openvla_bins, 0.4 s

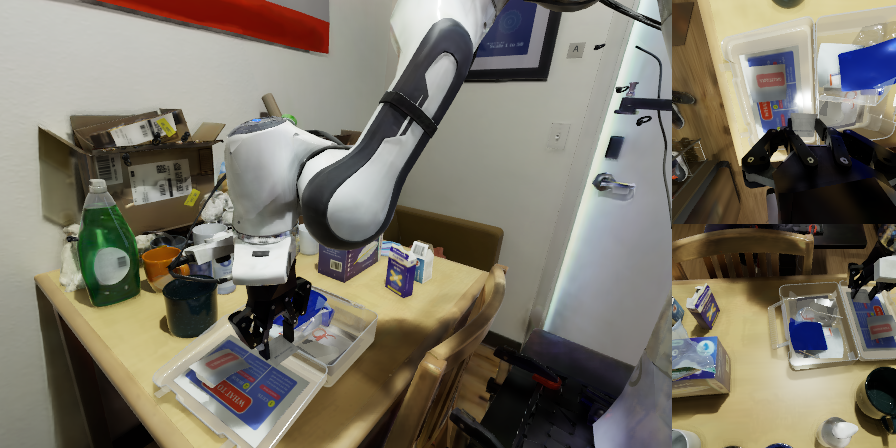R -96 193 543, -1 90 43, 67 -31 67, 47. Camera 451, 5 -94 -32

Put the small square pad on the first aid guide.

109 151 115 134 115 120 104
